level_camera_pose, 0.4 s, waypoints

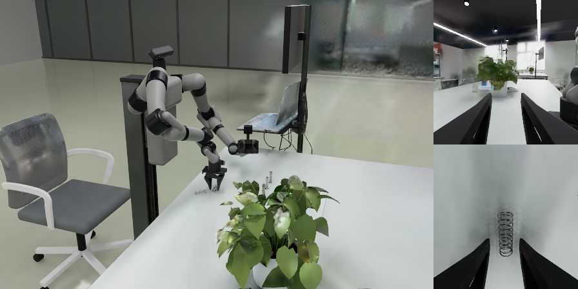R -11 810 1642, -1 100 0, 96 1 -27, 34. L 150 644 1752, -4 -43 -90, -100 0 4, 34. Camera 828, 0 34 94, 100 0 0
R497702661499600500596501473034 L538661688496457410400500504034

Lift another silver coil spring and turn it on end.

R498704661499600500596501474010
